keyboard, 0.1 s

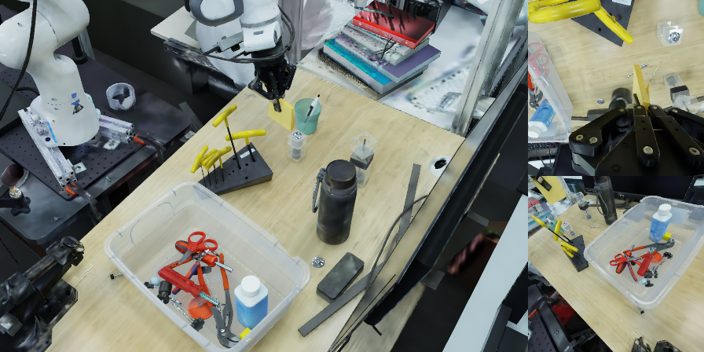R 31 888 997, 20 95 -26, 76 1 65, 3. Camera 1152, 0 75 66, 100 0 0

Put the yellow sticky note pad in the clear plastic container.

> a5 s14 x3
